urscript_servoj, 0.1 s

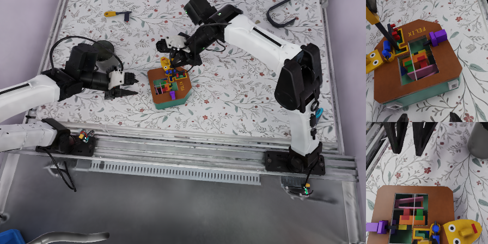R joints 46 126 112 -52 -40 -55, 272 43 151, -25 67 -70, 94 35 0, 11. L joints -28 67 27 -6 40 48, 196 168 109, 16 -81 -56, -97 -4 -23, 36. Camera -154 -21 854, 31 2 -95, 8 -100 1
servoj([0.8061, 2.1979, 1.9493, -0.9109, -0.6962, -0.9615]) # right
rq_move(226) # right
servoj([-0.4958, 1.1635, 0.4711, -0.1052, 0.6902, 0.8379]) # left
rq_move(156) # left

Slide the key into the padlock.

servoj([0.8044, 2.1934, 1.9332, -0.8971, -0.6927, -0.9573]) # right
rq_move(255) # right
rq_move(154) # left
